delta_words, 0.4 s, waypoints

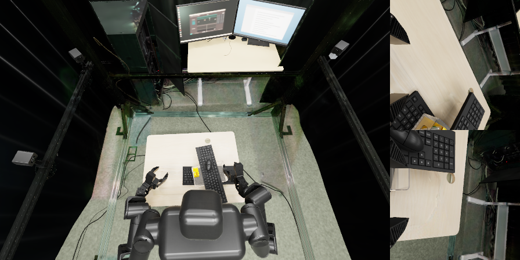R 223 1112 290, -17 63 75, 98 2 20, 69. L -243 1124 251, 39 59 71, 84 8 -53, 69. Camera 1328, -1 89 45, 100 2 0

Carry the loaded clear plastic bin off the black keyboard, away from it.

R right 2 down 39 near 26 tipnear 6 tipleft 1 close 24 L right 117 down 46 near 55 tipnear 1 cw 24 tipleft 4 close 23
